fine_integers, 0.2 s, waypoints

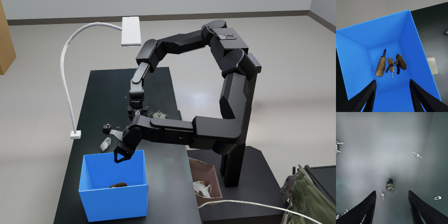R 447 22 61, 1 15 -99, 100 -1 1, 51. L 522 477 245, 48 -12 -87, -25 -97 0, 52. Camera 432 1384 1056, -9 -82 -56, -99 11 0
44707,2205,6148,-21596,-21412,-1676,5114,52238,47729,24536,29514,-3707,7850,5204

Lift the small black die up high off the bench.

44399,1923,4981,-21479,-21356,-1609,5204,52226,47795,24493,29463,-3710,7853,5227
